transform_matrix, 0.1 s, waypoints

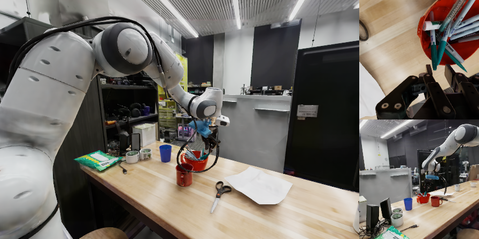R 685 -127 127, 19 12 -98, 44 88 19, 29. Camera -35 -407 447, 82 54 -19, 55 -84 -1
matrix: -0.878 0.441 0.186 0.685 0.466 0.876 0.122 -0.127 -0.109 0.193 -0.975 0.127; gripper: 0.029

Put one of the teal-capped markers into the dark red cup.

matrix: -0.876 0.435 0.208 0.693 0.462 0.880 0.106 -0.129 -0.137 0.189 -0.972 0.111; gripper: 0.028
